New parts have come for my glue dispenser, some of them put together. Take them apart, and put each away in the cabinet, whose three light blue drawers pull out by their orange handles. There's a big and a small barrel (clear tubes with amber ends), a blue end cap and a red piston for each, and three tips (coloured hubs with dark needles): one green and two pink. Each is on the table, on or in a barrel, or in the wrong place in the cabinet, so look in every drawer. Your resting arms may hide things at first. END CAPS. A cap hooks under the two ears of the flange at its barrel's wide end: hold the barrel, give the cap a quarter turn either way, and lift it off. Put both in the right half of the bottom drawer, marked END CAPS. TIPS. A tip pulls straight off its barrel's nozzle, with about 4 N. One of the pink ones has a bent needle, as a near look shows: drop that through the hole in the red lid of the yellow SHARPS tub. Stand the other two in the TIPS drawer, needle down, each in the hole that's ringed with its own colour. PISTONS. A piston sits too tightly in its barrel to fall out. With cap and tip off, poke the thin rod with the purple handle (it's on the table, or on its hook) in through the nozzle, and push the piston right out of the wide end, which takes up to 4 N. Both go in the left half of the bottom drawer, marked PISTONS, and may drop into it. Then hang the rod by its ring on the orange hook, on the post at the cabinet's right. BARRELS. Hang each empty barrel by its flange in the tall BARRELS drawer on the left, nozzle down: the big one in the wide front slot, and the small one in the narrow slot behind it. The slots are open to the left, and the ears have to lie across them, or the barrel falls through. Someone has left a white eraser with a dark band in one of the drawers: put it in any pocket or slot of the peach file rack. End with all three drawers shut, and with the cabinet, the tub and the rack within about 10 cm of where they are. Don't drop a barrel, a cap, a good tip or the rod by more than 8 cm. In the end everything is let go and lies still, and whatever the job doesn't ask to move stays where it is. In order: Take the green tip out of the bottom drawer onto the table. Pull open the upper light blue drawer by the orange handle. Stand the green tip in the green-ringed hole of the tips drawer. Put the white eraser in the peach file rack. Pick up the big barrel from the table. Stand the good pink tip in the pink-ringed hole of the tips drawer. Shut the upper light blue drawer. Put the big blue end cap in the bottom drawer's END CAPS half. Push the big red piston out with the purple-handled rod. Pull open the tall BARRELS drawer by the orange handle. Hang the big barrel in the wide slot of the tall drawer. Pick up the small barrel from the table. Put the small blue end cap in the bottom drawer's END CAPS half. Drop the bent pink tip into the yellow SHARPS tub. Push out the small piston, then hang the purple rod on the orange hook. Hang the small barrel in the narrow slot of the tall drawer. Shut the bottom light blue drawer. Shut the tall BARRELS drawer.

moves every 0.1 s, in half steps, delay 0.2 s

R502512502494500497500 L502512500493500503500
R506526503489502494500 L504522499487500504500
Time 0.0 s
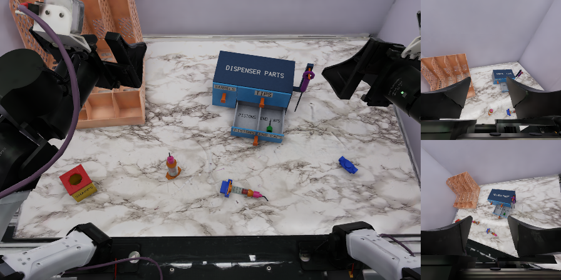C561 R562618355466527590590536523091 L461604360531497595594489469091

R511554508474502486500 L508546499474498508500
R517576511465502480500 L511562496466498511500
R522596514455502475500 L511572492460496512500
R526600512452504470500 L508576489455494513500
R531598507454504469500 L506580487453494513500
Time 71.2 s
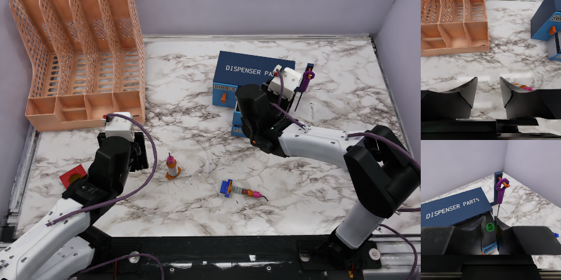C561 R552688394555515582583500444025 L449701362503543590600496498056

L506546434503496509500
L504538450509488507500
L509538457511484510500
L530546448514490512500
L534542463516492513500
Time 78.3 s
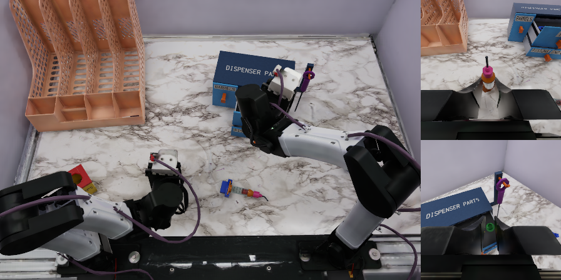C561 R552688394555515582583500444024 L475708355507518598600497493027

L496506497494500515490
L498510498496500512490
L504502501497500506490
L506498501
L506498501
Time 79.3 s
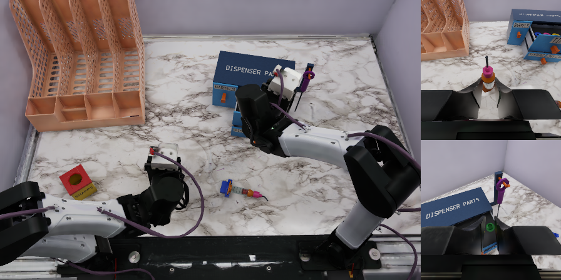C561 R552688394555515582583500444024 L475704355507520598600500493027

hold
R494490497503496496508 L502498498494504499490
R491482493503492492508 L505496497488506496490
R478462482509480483506 L509488495477512490490
R465440476514470476500 L513482494468516483490
R454416472520462473500 L511486492458520481490
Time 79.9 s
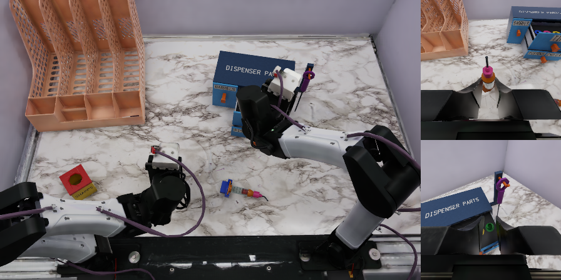C561 R552689394554514583584498445031 L476704355508523597600500492027

R449396474527460472500 L512496486450524484490
R451392474531458472500 L514508478445530487490
R452398472531458470500 L515512472444532485490
R452406470529456468500 L517510468444532483490
R450408470529456468500 L522504465444532481490
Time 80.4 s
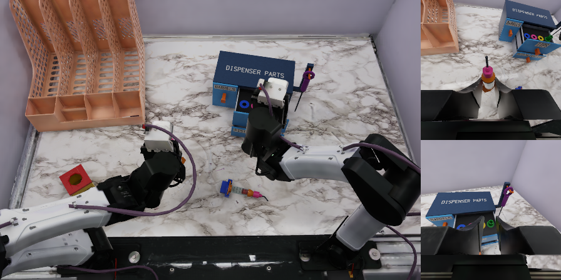C561 R545681388537500593592484464032 L478697356520540589598484485027

R450416468529454468500 L526494466445534477490
R448422468529454468500 L528490466445534475490
R447430465530452466500 L528492466445534475490
R443436465530452466500 L530492462445536475490
R441442462530452466500 L533490461445536475490
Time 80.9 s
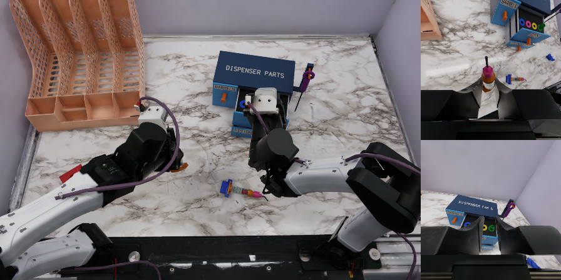C561 R537672383512484598594469484032 L479694354537561570592468480027

R441444460532452466500 L533482461447536474490
R440450458532450466500 L533478461448534472490
R440452458532450466500 L531476460448534470490
R440456456531450468500 L529474460450536470490
R438458454531450468500 L527472460450536470490
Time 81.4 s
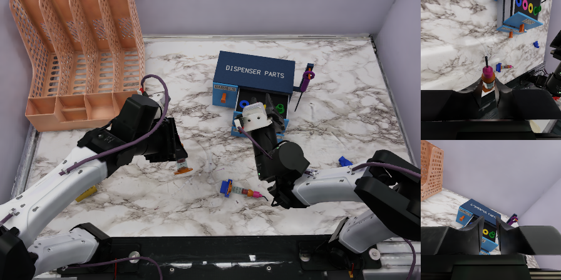C561 R529668377482474595587450503032 L482692352553573543585450482027

R439464452529450468500 L525470459452538470490
R439468452530450466500 L525468457452536468490
R439476452530450466500 L523466457450536468490
R441486452528450464500 L521464457451536466490
R441496452528450462500 L519460456451534466490
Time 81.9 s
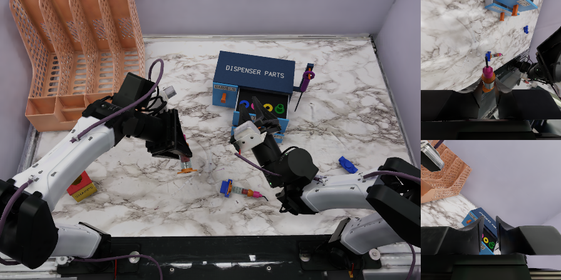C561 R520665370453469582573434517032 L486689350566574513575435489027

R445500453528452462500 L517458456449532464490
R447504453528454464500 L517456454449532464490
R447510451528454464500 L517452456449530464490
R449516451528454464500 L512454459455526467490
R451522452528454464500 L508456463462520470490
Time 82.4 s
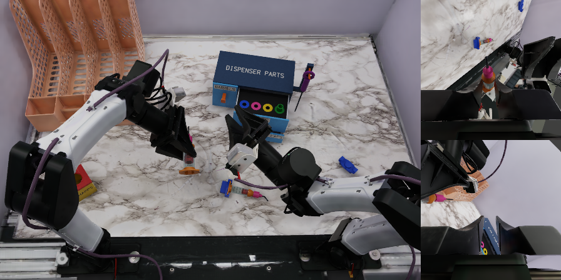C561 R510667363426473562551417525032 L489686348574565483565424499027

R453528452526454466500 L503460468474512474490
R455532454523456467500 L502464474481506477490
R463530464520464473500 L501468480487504480490
R468528471518470476500 L502472486491502482490
R473522476515474482500 L502474488490502484490
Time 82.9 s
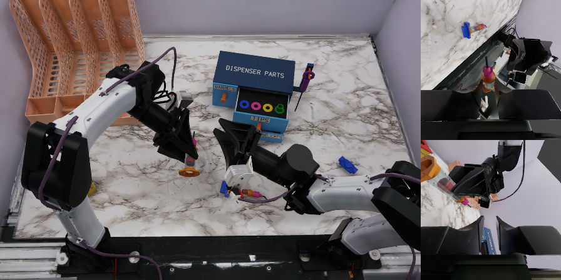C561 R503672356409484539527407524032 L491683345576555467560420505027

R477514480514478486500 L502474490492500485490
R478508484514480488500 L502476490492500485490
R482504487514484490500 L503482492494500489490
R485496494511488494500 L503488494495500491490
R485492496511488496500 L503492496
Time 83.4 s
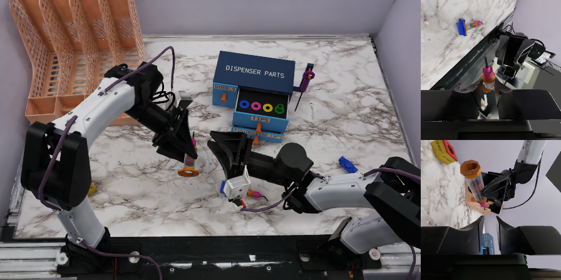C561 R499679351403493525513403522032 L490681344579551465556418507027

R485492496511488496500
R482492497513488496500
R486488500510490498500
R488482502510492500500
R491478505510496504500
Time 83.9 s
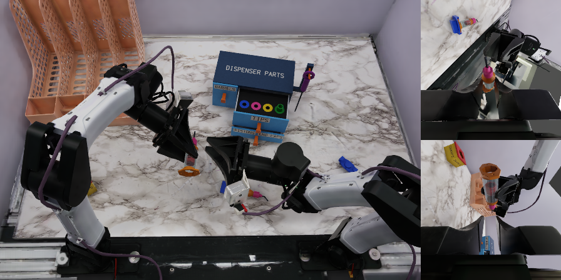C561 R497682349402498519506402520032 L491679343580547464553416508027

R491474505510496504500
R491474507507498505500
R493472505507498505500
R493476505507498505500
R497486504
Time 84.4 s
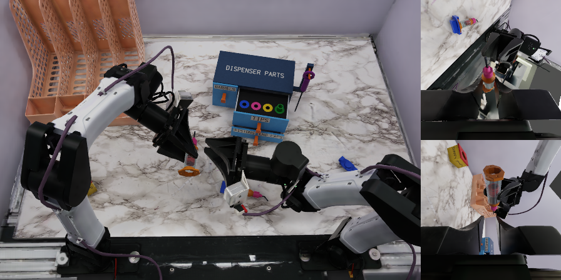C561 R496682349402498517505402518032 L491679343580547464553416508027

R500492502
R500494500
R500496500
hold
R500496500
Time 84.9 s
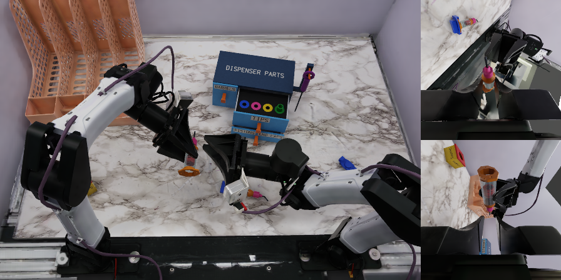C561 R496680350401497516506402516032 L491679343580547464553416508027

hold
hold
hold
hold
hold
R490500502498500498500
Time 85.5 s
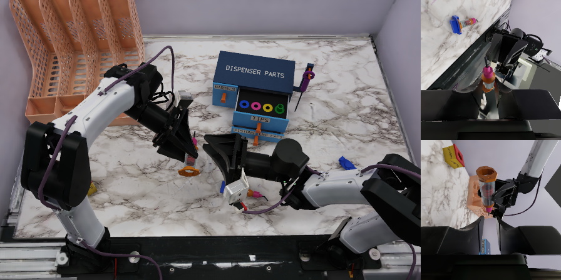C561 R496680350401496516507401516032 L491679343580547464553416508027

R481500505
R472502508499500496500
R472510508497500493500
R473516502495500491500
R476516500495500491500
R480516501495502491500
R479516503495502493500
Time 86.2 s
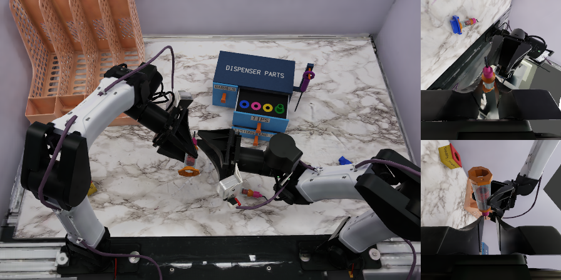C561 R492678352401495515507401514032 L491680343580548464553416508027

R480516501495502493500
R482512499497502495500
R488508498
R494508499
R496508499
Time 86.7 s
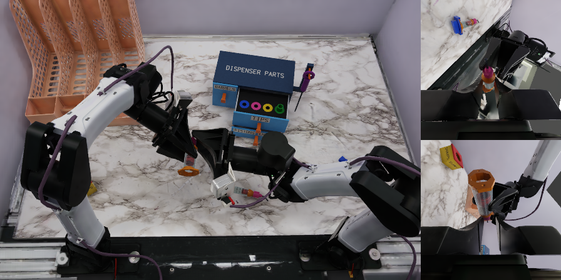C561 R489679352401498515505401516032 L491680343580548464554416508027

R496508499
R496508497
R498508500
R500506500
R500504500
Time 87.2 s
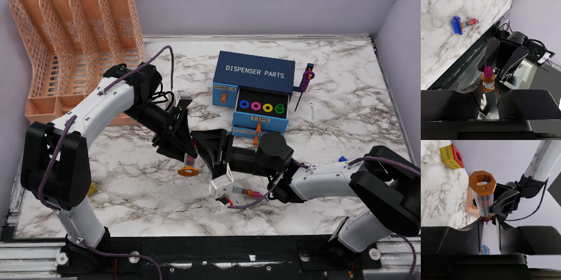C561 R488679352401498516504401516032 L491680343580548464554416508027

hold
hold
hold
hold
R500500498500498500482
R500500500500498500482
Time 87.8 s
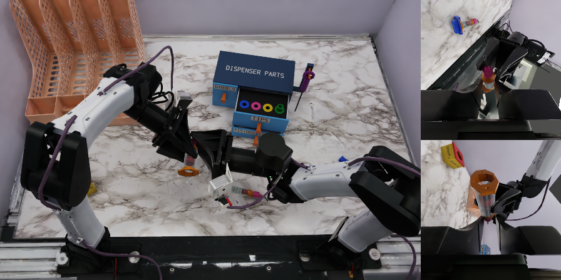C561 R488680352401499516503401516032 L490680343580548464554416509027

R500500500500498500487
R500494500
R500494500
R502494500
R502494500502500502483
R500494500502500502483
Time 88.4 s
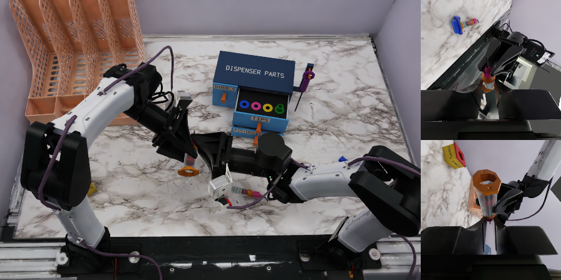C561 R488680352401500516503402517017 L490680343580548464554416509027

R500494500502500502484
R500496500
R500496500
R500496502
R501496504
R502498510
R500498514
R501498518
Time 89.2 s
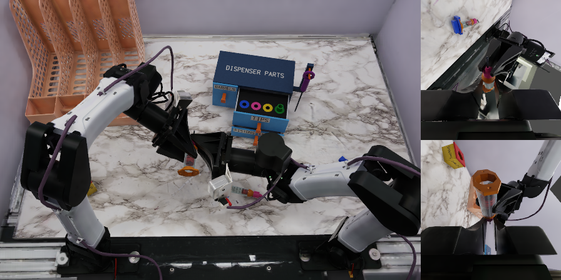C561 R488680352401500516503401517017 L490680343580548464554416509027

R502500525
R502500527
R503502531 L503500496
R505502535 L503500494
R505500533500506500490 L503498492
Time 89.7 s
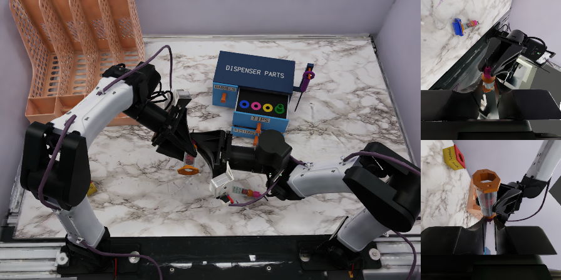C561 R488680353401499512503401516017 L490680344581548466554416508027

R506500537498508500490 L504496490
R508500542498510500490 L504496490
R508500542498512498490 L504496490
R505498531498510500490 L501496494
R504504515498508498490 L497498504
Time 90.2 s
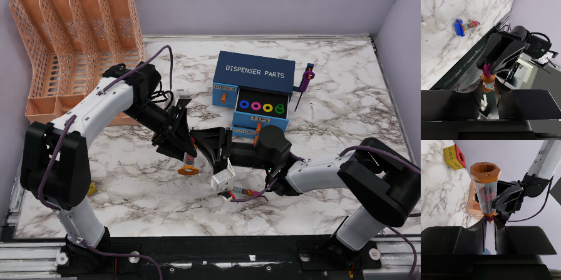C561 R488681356401498511503401516017 L490680343580549465554417508027

R504512511496506497490 L496498512
R504512511497506495490 L496500510
R504512511497506495490 L496500510
R505512509497506495490 L496500510
R505512507496504497490 L499500506
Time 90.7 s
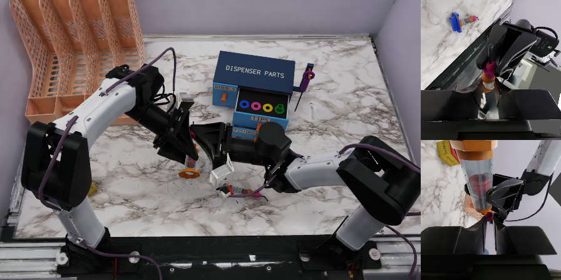C561 R488679358401497513505401515017 L491680342580548463554417509027

R503510505
R502508502
R502508500
R500508500
R500506500
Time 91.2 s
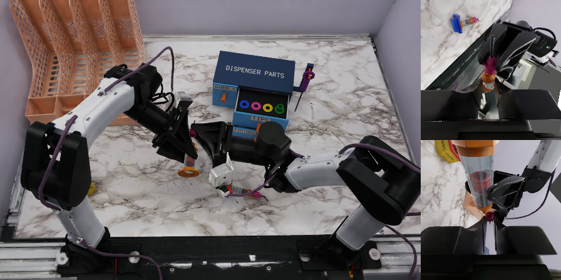C561 R488680359401498515504401515017 L491680343580548464554416509027

R500504498
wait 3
R504498501496500499490
R508496503492502501490
R518492513484504501490
R525484518475506504490
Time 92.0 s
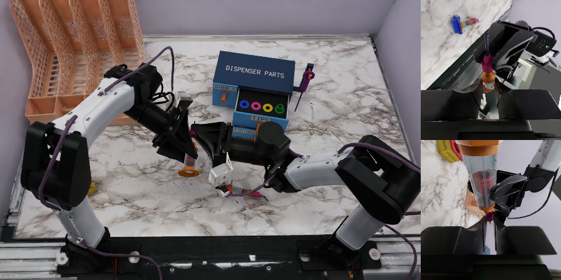C561 R488681360401499515503401517017 L491680343580548464554416509027

R534474526467508507490
R538466526462508510490
R540466529456508511490
R542468531449508512490
R542472531446506512490
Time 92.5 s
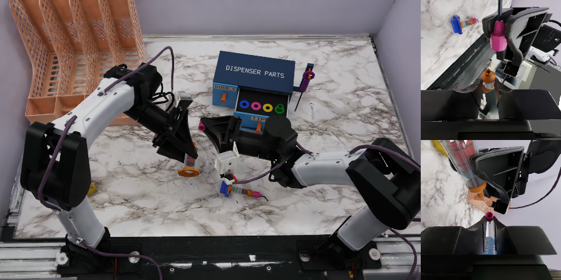C561 R495681366403502523506405532017 L491680343580548464554416509027

R542476531444506511490
R540482529444506511490
R540488527442506511490
R540492527441504513490
R542494527441504513490
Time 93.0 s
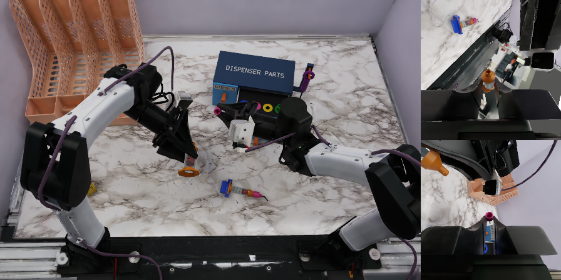C561 R505678376406505533516420557017 L491680343580548464554416509027

R542494527441504513490
R539496524441504513490
R539502524441504513490
R537510524440504511490
R538522526440506511490
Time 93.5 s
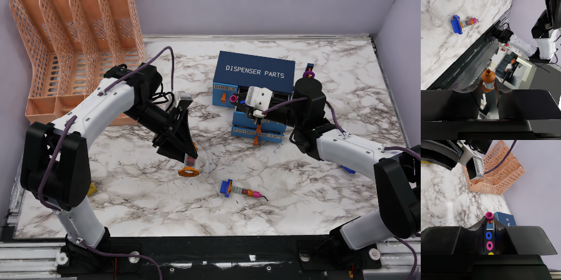C561 R515678385409510539527443578017 L491680343580548464554416509027

R538528526438506510490
R537532524438504510490
R535532524442504511490
R519520511456500509490
R514522502462498508490
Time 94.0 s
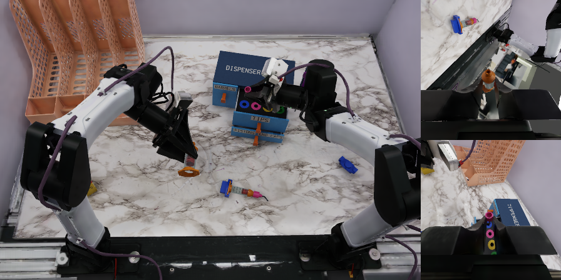C561 R525682394412519543538473589017 L491680343580548464554416509027

R510518500466496509490
R510512504472496508490
R506514503479496507490
R499514496485494506490
R493512493491494507490
